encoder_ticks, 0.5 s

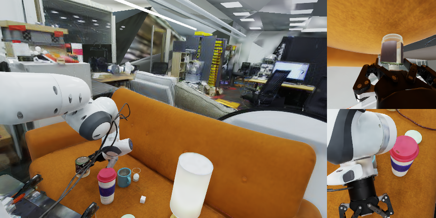R joints -5 97 24 -59 39 124 -141, 549 309 88, -25 82 -51, -96 -29 1, 87. Camera -60 -426 791, 88 34 -34, 38 -92 8
1995,3150,2320,1376,2490,3461,439,87

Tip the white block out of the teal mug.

1964,3003,2282,1271,2532,3491,511,88
